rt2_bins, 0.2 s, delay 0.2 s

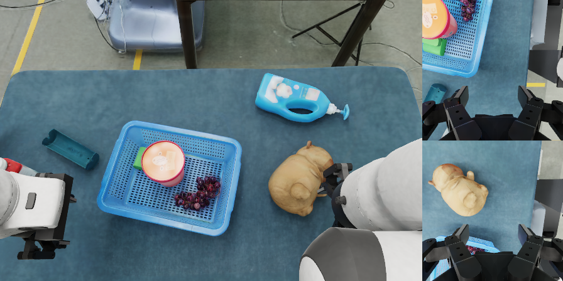R 345 -239 312, 5 4 -100, -100 -1 -5, 70. L 337 245 289, 0 -4 -100, -100 -2 0, 70. Camera 267 -50 843, 38 3 -92, 0 -100 -3

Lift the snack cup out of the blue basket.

0 148 158 108 152 128 125 45 155 125 110 100 129 124 45
